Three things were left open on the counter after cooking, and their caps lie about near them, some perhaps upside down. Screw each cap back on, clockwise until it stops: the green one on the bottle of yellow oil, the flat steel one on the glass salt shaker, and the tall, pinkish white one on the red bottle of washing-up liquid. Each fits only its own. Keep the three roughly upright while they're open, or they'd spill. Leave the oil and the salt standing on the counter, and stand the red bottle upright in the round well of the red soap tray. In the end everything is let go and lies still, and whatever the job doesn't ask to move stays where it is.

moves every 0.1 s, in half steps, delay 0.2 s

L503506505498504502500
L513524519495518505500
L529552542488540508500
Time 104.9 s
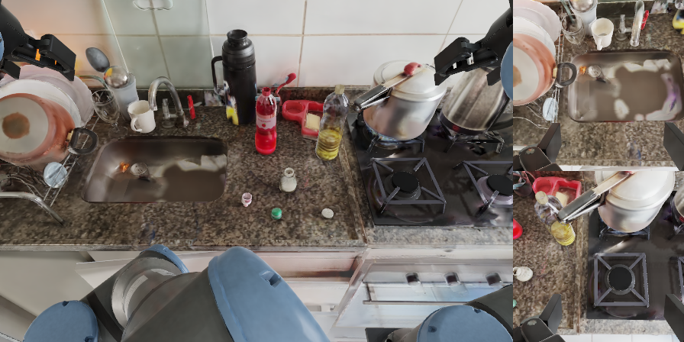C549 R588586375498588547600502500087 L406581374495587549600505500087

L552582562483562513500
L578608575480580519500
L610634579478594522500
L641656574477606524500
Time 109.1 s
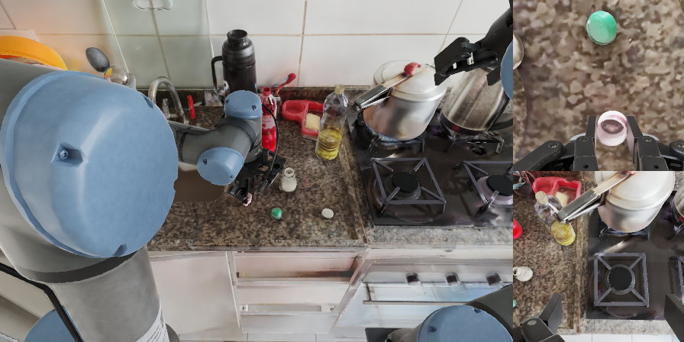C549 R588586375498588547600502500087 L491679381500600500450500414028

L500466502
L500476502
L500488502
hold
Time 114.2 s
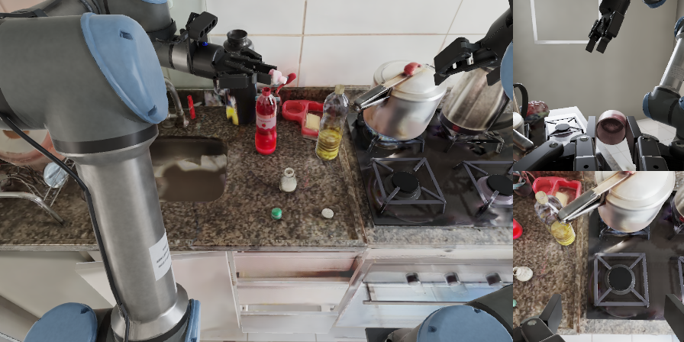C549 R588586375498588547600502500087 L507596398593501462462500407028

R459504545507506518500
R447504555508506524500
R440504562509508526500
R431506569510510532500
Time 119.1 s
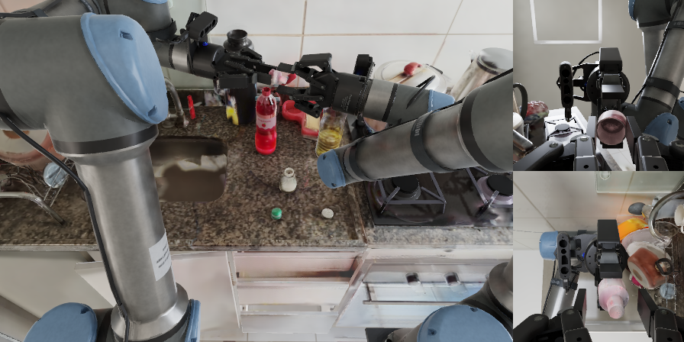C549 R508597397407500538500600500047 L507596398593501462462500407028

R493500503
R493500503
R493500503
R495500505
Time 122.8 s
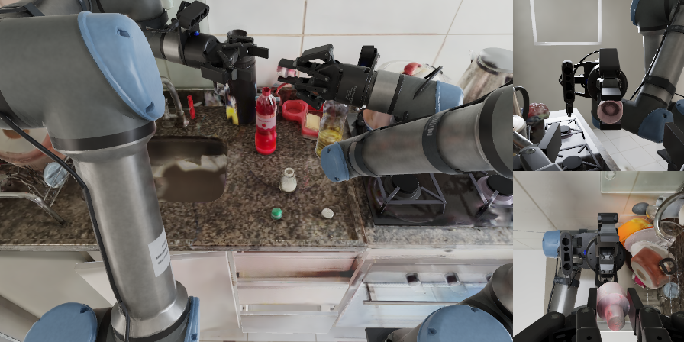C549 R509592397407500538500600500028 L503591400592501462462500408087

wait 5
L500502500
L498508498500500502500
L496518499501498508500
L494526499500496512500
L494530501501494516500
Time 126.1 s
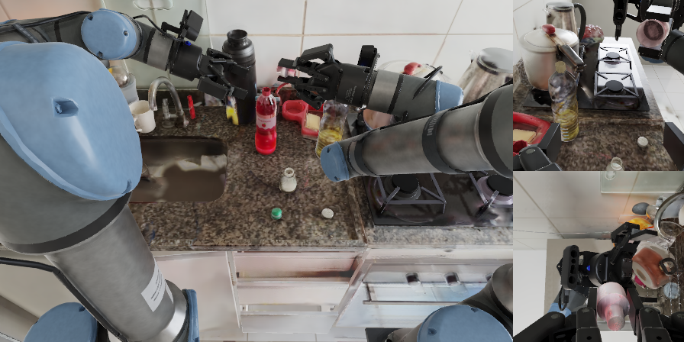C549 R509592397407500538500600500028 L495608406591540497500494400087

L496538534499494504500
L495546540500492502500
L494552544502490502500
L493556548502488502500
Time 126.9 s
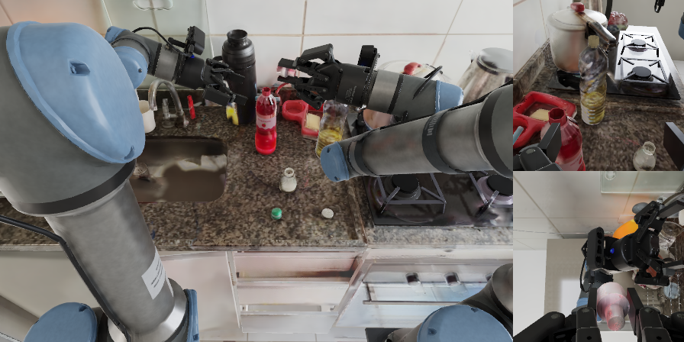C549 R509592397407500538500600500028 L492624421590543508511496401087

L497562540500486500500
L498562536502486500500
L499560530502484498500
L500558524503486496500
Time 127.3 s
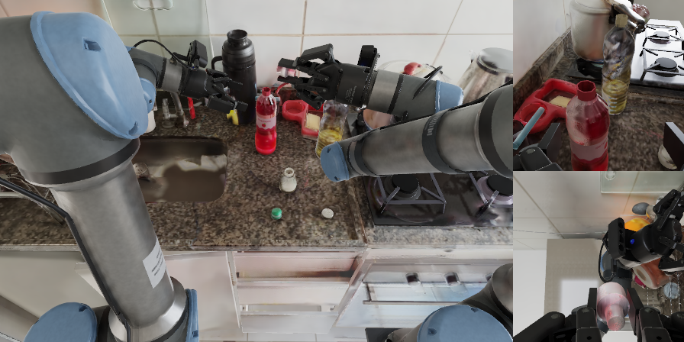C549 R509592397407500538500600500028 L491635429589543517520497402087

L501552518503486496500
L502548513503488496500
L503544509503488496500
L506540503501490494500
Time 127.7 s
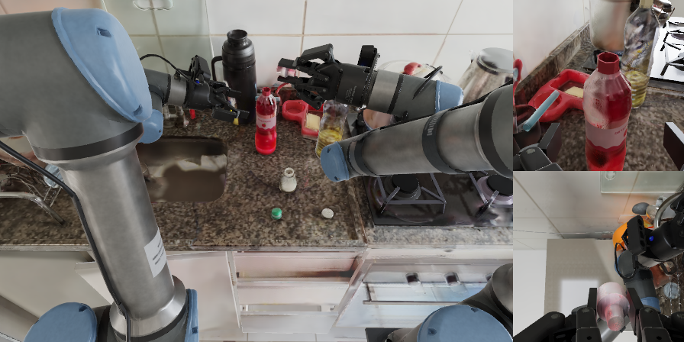C549 R509592397407500538500600500028 L491644433587541526529499404087

L506536499501488494500
L507532493501490494500
L506528491503492494500
L506522491503494496500
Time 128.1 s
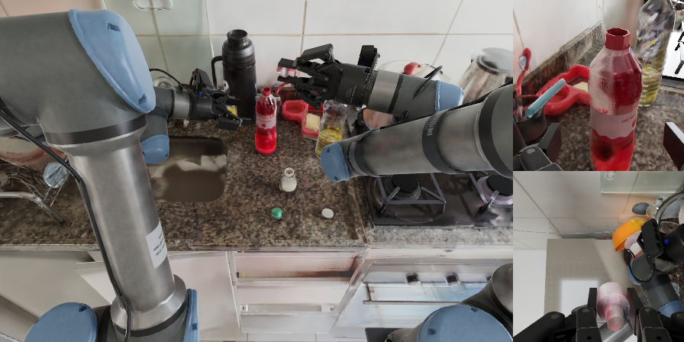C549 R509592397407500538500600500028 L492650433586538533536500407087

L506518491501494496500
L503514492501494496500
L503514492
L503508494
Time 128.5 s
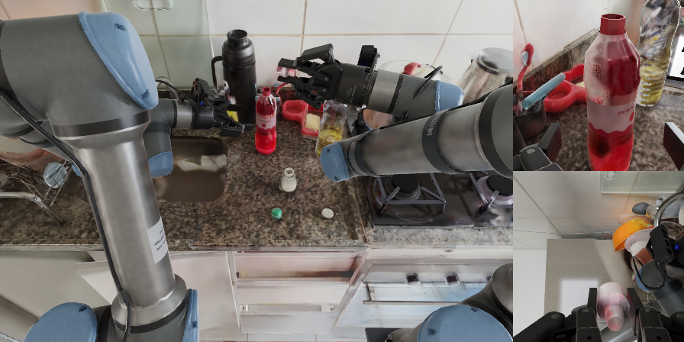C549 R509592397407500538500600500028 L492654431586535537540500408087

L503506496
hold
hold
hold
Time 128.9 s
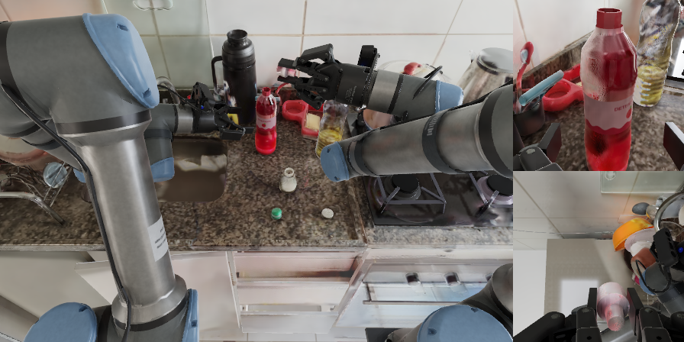C549 R509592397407500538500600500028 L493654431586534538540500408087

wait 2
R500500502
R496502509498502500490
R492504521494502497490
R488508534491504496490
R482510545487504494490
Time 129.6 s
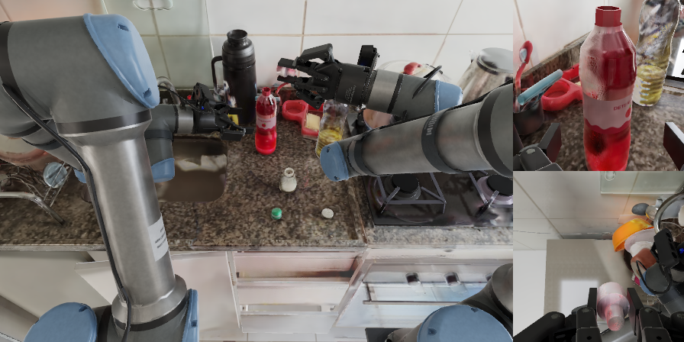C549 R509592398408501539501600498028 L493655431586534538540500408087

R478514555485506493490
R474516562481506491490
R471520568480508488490
R468524574478508486490
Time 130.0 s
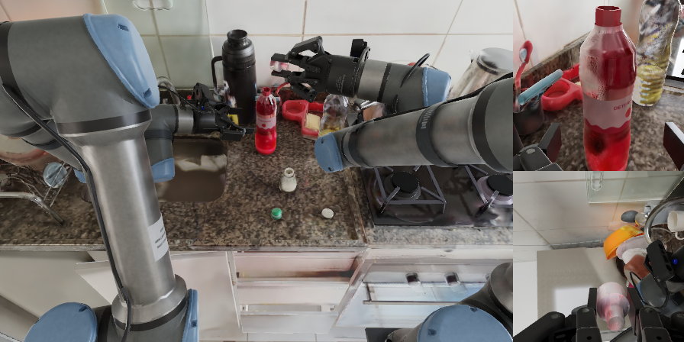C549 R505594408409509541505599489028 L493655431586534538540500408087

R466528575477510484490
R466532577475510483490
R466534575475510481490
R466538575473510479490
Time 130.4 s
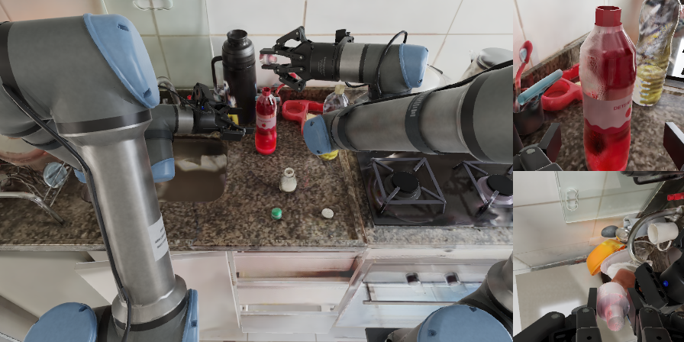C549 R499599421413524544513596474028 L493655431586534538540500408087

R467542569474510477490
R468544563472510475490
R471546558472510475490
R475544550470510472490
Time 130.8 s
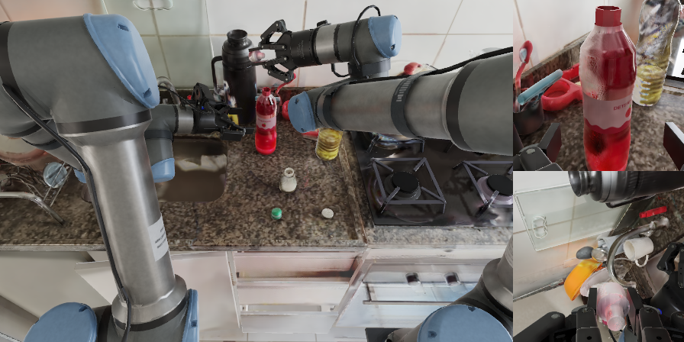C549 R494607434421543543524587457028 L493655431586534538540500408087

R480546543473508471490
R484544534473506469490
R489542526474506467490
R493538517474506465490
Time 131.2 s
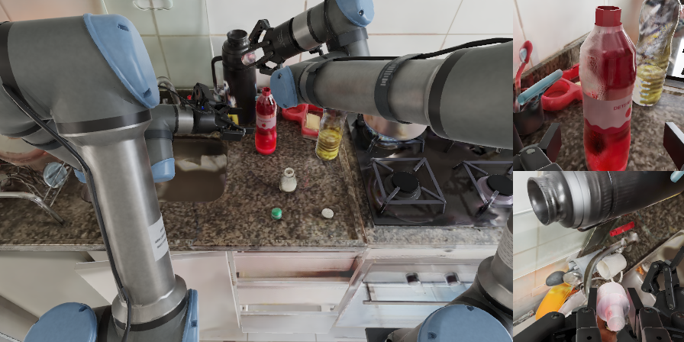C549 R490615442433564538536572441028 L493655431586534538540500408087

R498534510476506465490
R502530500478504465490
R507526493478502465490
R512520488478500465490
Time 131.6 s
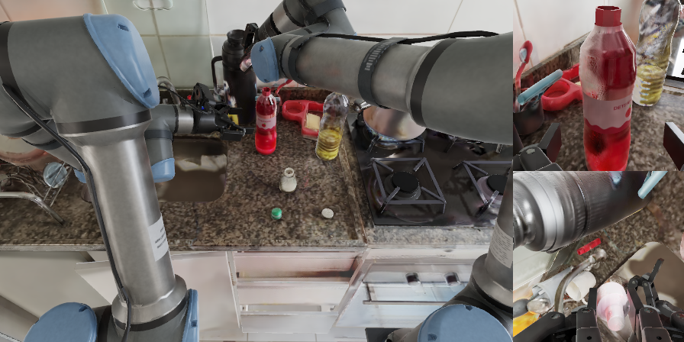C549 R489621444451582528547553429028 L493655431586534538540500408087

R517514485479500468490
R520510481481500468490
R522506478483500469490
R523502476483498470490
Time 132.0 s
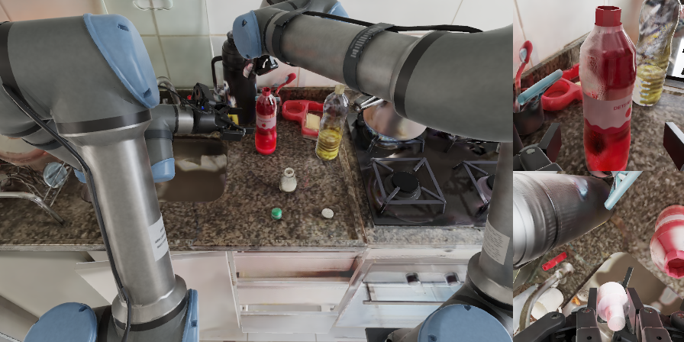C549 R492624442469594517556532424028 L493655431586534538540500408087

R523496474485498473490
R523494476486496475490
R522492478490496478490
R520492479491496480490
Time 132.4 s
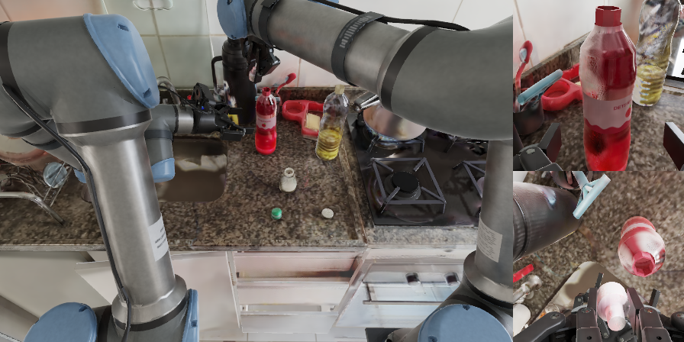C549 R496624438485599508561516422028 L493655431586534538540500408087

R518492481493498484490
R515492484492498486490
R512494490494498491490
R505496493497498493490
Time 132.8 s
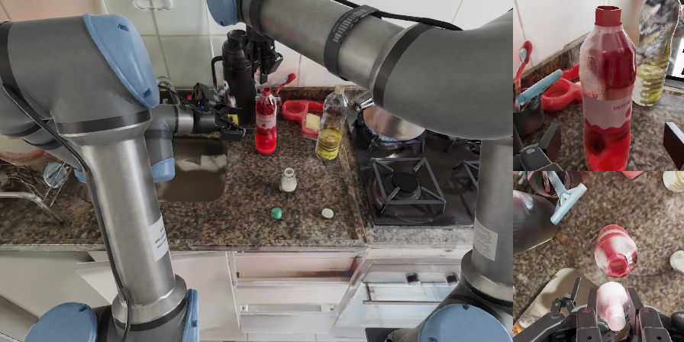C549 R500623434497600501563503423028 L493655431586534538540500408087

hold
hold
hold
hold
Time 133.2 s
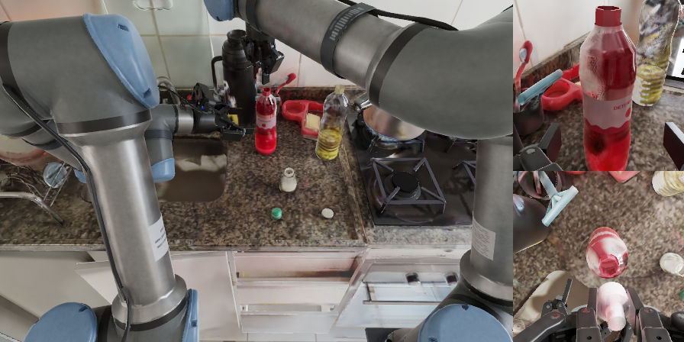C549 R501622433500600500564500423028 L493655431586534538540500408087

hold
R507502507 L509500506
R514508515 L518500511
R519516518 L526498515
R515520517 L526498515
R508516510 L517498509
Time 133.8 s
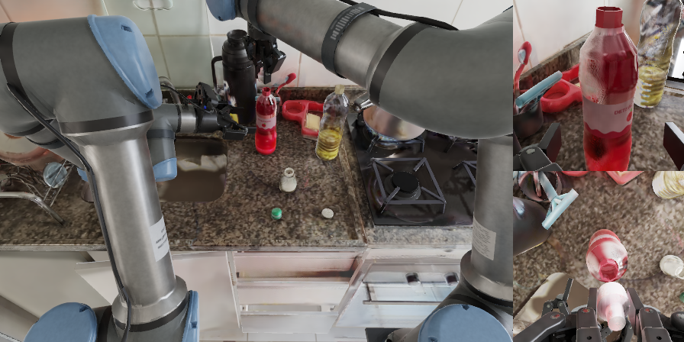C549 R503623435500600500564500423028 L495655432586534537540500408087

R505518507 L517500509
R504522503 L517500509
R504524503 L517500509
R502518500 L515500507
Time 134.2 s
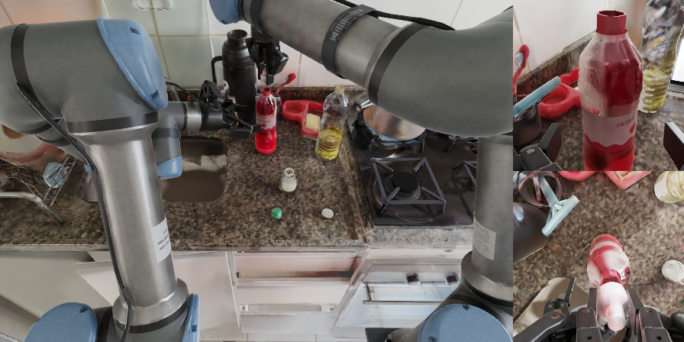C549 R504626436500600500564500423028 L499655434586534537540500408087

R502512502 L515500507
R502512500 L517498509
R500510502 L511498508
R500510500 L509498506
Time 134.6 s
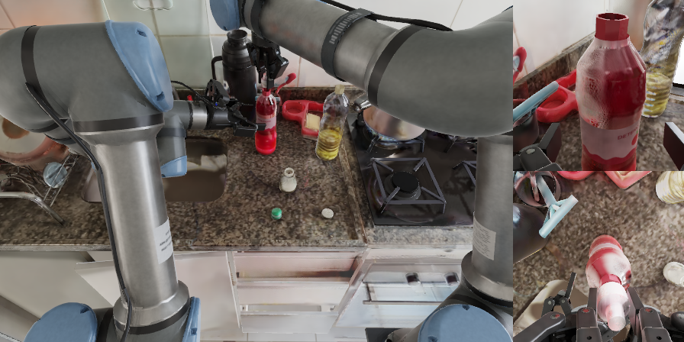C549 R504628436500600500564500423028 L502655435586534537540500408087

R500508502 L509500506
R500508500 L511500506
R500508500 L511500506
R502508500 L509500504
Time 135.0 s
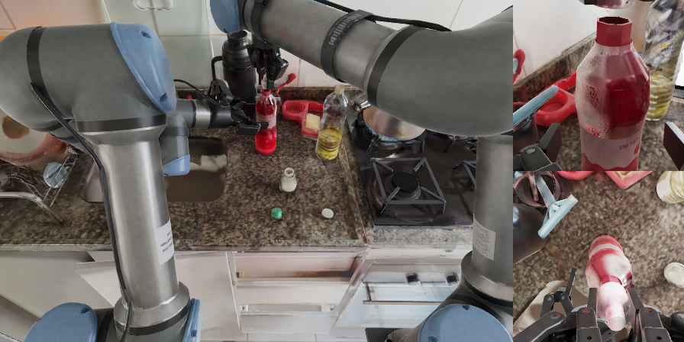C549 R504629436500600500564500423028 L503655436586534537540500408087

R500506502 L506500503
R500506502 L506500503
R500506500 L505498505
R500506500 L507498505
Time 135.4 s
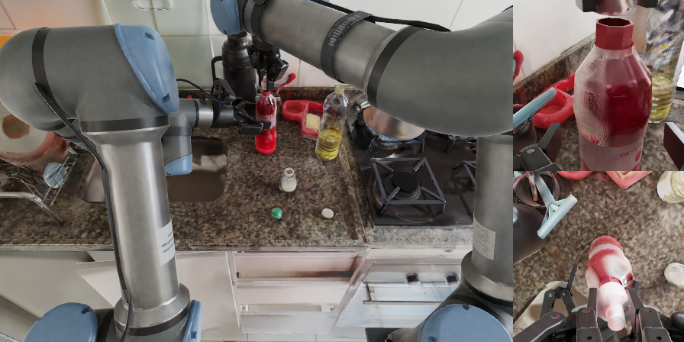C549 R504630436500600500564500423028 L505655436586534537540500408087

R502506500 L505498505
R500504502 L506500503
R500506500 L506500503
R500506500 L506500503
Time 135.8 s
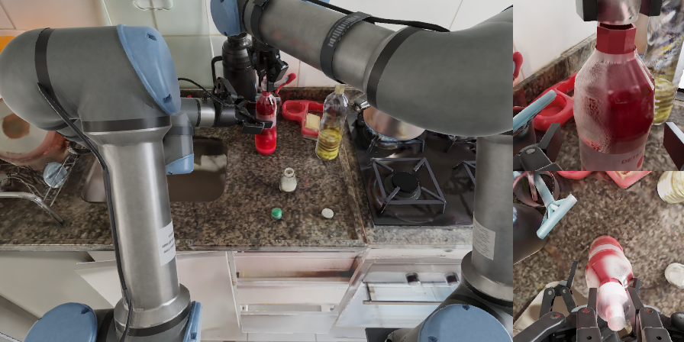C549 R504631436500600500564500423028 L506655437586534537540500408087

R502506500 L506500503
R500504502 L506498503
R500504502 L504498503
R500506500
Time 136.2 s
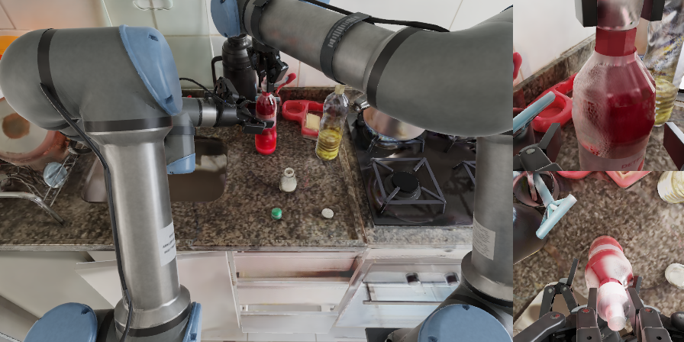C549 R504631436500600500564500423028 L507655437586534537540500408087

R500506500
R500506500
R500504500
R500506500
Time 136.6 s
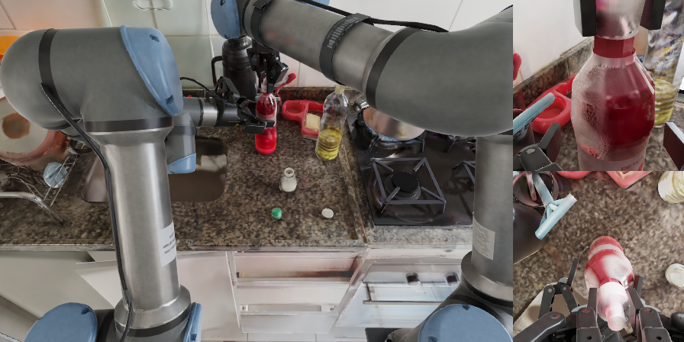C549 R504632436500600500564500423028 L507655437586534537540500408087

R500506500
hold
hold
hold
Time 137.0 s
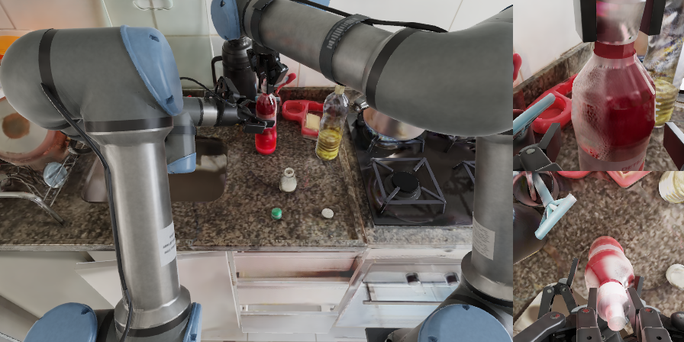C549 R504633436500600500564500423028 L507654437586534537540500408087

hold
L500500502500500500478
L500502502500500500478
L500502502500500500471
L500502500500500500486
L502500500500500500460
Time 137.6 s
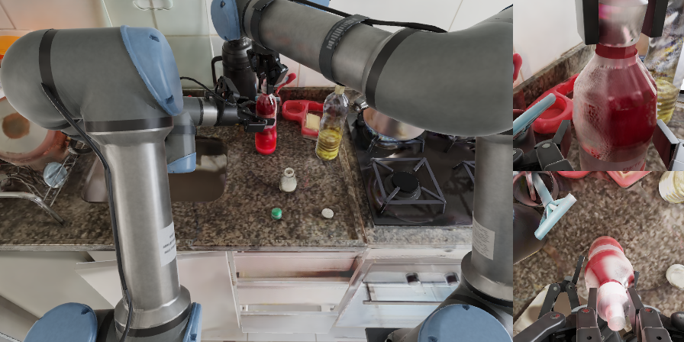C549 R504633436500600500564500423028 L507655438586534537540500408065

L502500500500500500460
L502500500500500500460
R500502500 L502500500500500500460
hold
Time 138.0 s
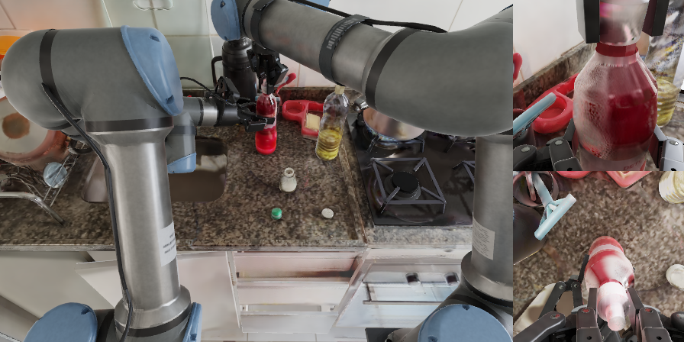C549 R504633436500600500564500423028 L507655438586534538540500408058

R500504500
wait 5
R500502500
R500504500
R500504500
hold
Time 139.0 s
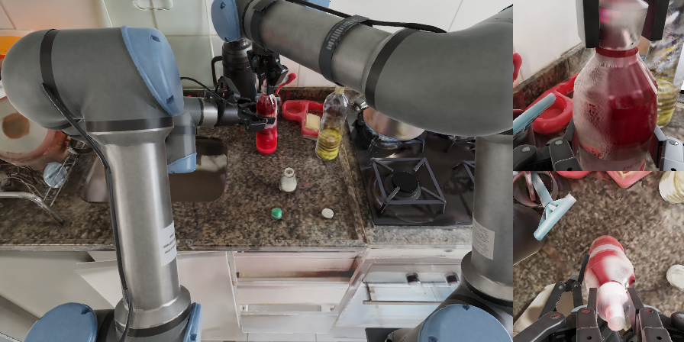C549 R504633436500600500564500423028 L507655438586534538540500408058

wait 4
R500502500
R500504500
R500504500
hold
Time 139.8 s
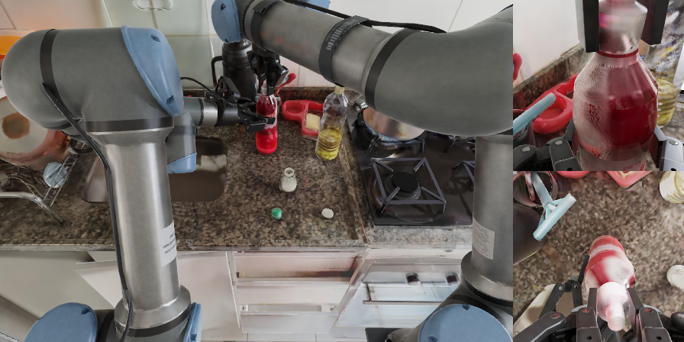C549 R504634436500600500564500423028 L507655438586534538540500408058

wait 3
R500500500500516500490
R500500500500532500490
R500500500500552500490
R500498500500560500490
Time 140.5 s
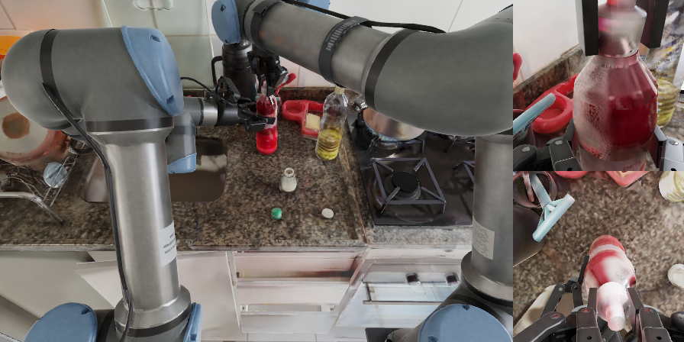C549 R504634436500600500560500420028 L507655438586534538540500408058

R500498500500558500490
R500496500500550500490
R500496500500556500490
R500496500500568500490
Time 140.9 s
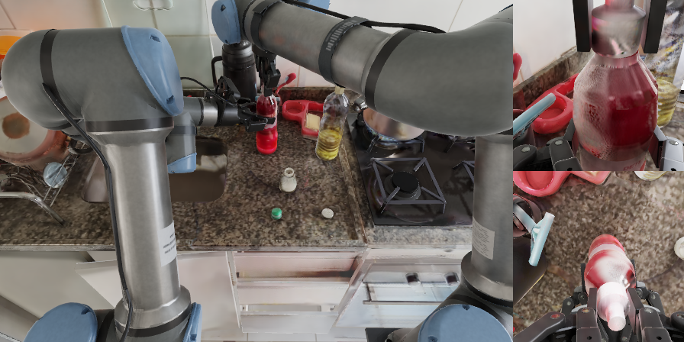C549 R504634436500600500526500403028 L507655438586534538540500408058

R500496500500576500490
R500496500500576500490
R502496500500576500490
R500496500500576500490
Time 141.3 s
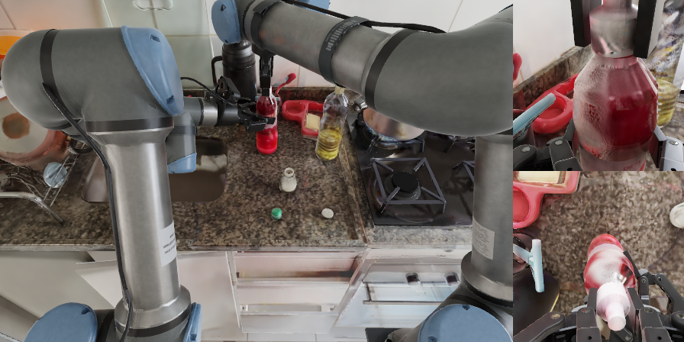C549 R504634436500600500482500402028 L507655438586534538540500408058

R500496500500576500490
R500496498500576500490
R500496498500548500490
R500496498500520500490
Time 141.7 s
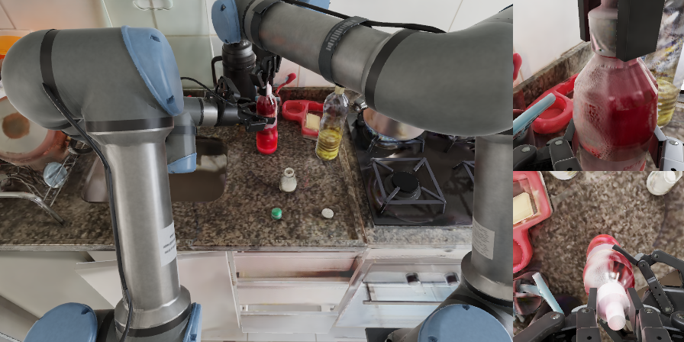C549 R504634437500600500438500422028 L507655438586534538540500408058

hold
hold
R500494498500494500490
R500492498500488500490
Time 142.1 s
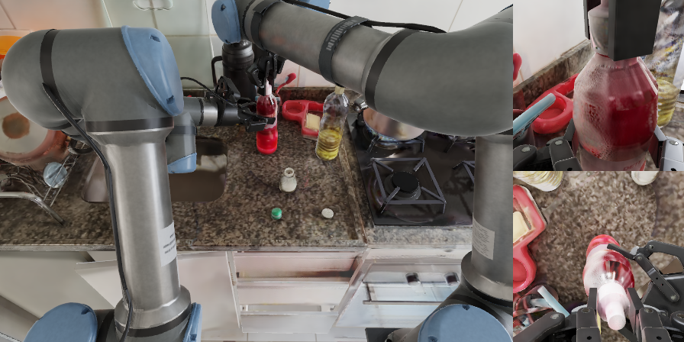C549 R504634437500600500431500427028 L508655438586534538540500408058

R500492498500488500490
R500494500
R500494500
R500494500
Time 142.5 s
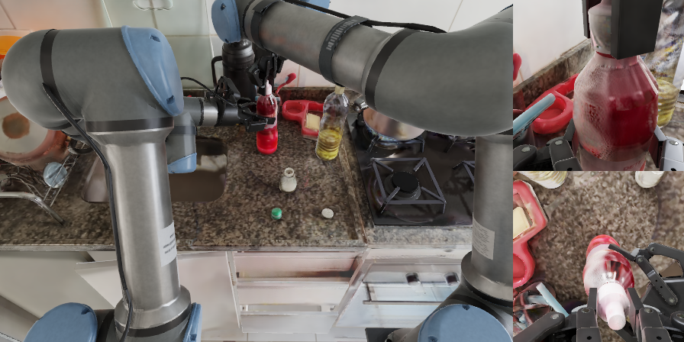C549 R504634436500600500436500424028 L508655438586534537540500408058

R500496500
R500496500
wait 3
R500502500500494500490
R500508500500480500490
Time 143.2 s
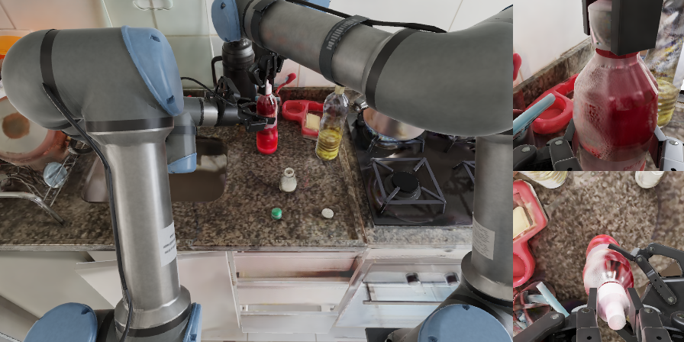C549 R504633436500600500436500424028 L508655438586534537540500408058

R500512500500474500490
R500510500500482500490
R500506500
R500504500
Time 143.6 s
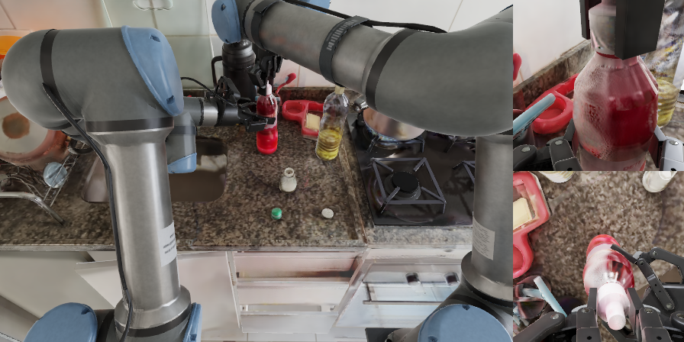C549 R504634436500600500445500416028 L508655438586534537540500408058

R500504500
R500504500
R500504500
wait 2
R500502500
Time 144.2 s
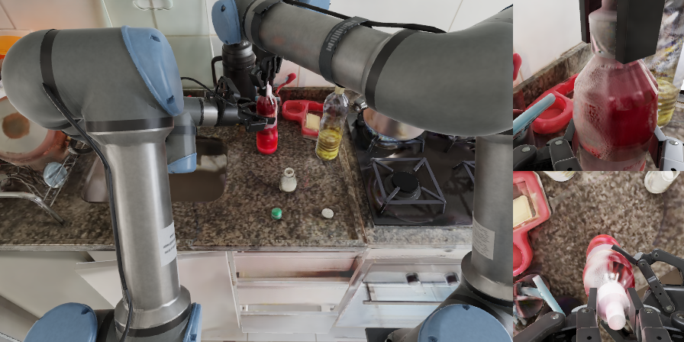C549 R504635436500600500445500416028 L508655438586534537540500408058

R500504500
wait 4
R500500500500516500490
R500498500500532500490
R500498500500552500490
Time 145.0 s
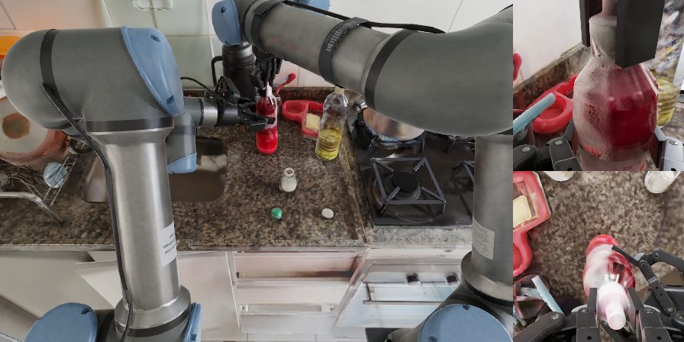C549 R504635436500600500444500417028 L507655438586534538540500408058

R500498500500560500490
R500498500500558500490
R500496500500550500490
R500496498500556500490
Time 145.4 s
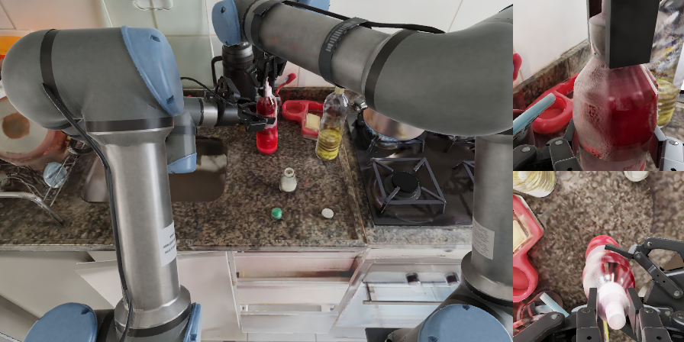C549 R504635437500600500422500438028 L507655438586534538540500408058

R500496498500566500490
R500496500500576500490
R500496500500574500490
R500496500500576500490
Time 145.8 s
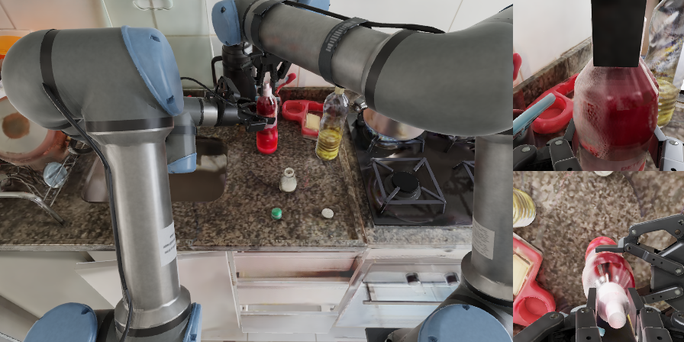C549 R504635437500600500403500477029 L508655438586534537540500408058

R500496500500574500490
R500496502500548500490
R500496502502520500490
R500496502
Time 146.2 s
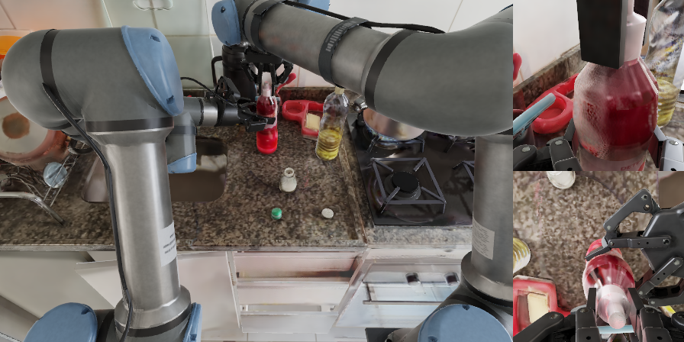C549 R504635436500600499402500521029 L507655438586534537540500408058

R500496502
R500494502
R500494502
R500494502
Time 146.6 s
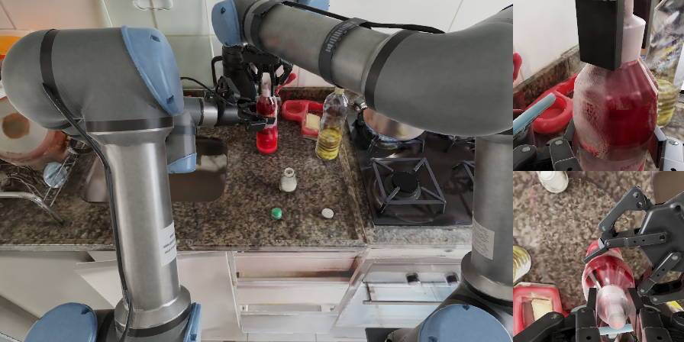C549 R504635436500600500402500521029 L507655438586534538540500408058

R500494502
R500496502
R500496502
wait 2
R500494502500494500490
R500492500500488500490
R500494500500490500490
hold
R500506500
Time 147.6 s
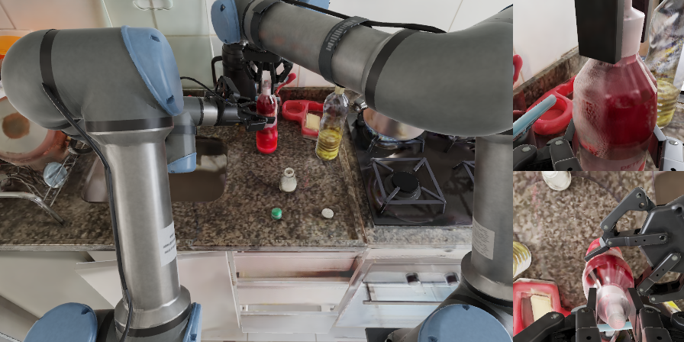C549 R504633437500600500401500516029 L507655438586534538540500408058

R500506500
R500506498
R500508498
R500508498
R500508498
R500508498
R500508498
R500508498
R500508498
R500508498
R500510498498492500490
R500518498498478500490
R500520498498472500490
R500518498498482498490
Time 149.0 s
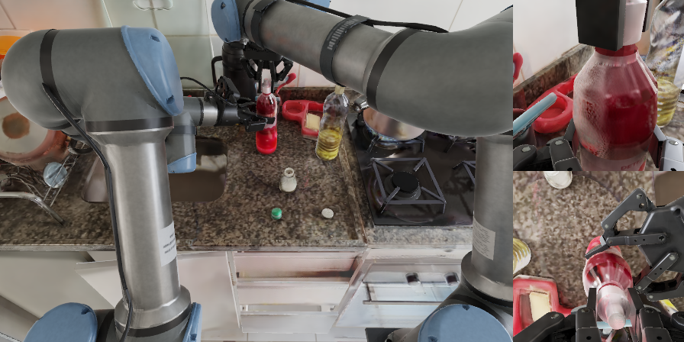C549 R504633437499600501401499512029 L507655438586535538540500408058

R500514498
R500512498
R500510498
R500510498
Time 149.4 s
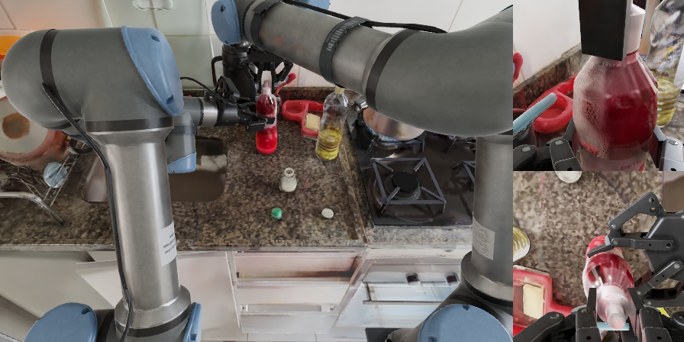C549 R504634437500600501400500504029 L507655438586535538540500408058

R500510498
R500510498
R500510498
R500510498
R500510498
R500510498
R500510498
R500510498
R500510498
R500508498
R500506498
R500506498
